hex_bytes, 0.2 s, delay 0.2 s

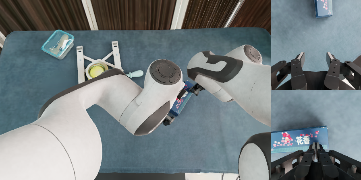R 250 807 361, -27 96 9, 64 11 76, 1. L 62 700 209, 0 100 0, 75 0 -67, 48. Camera 867, -1 91 40, 100 1 0

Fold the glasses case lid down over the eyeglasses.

7FA8FF6767FD8007F58318008008008008008006FA
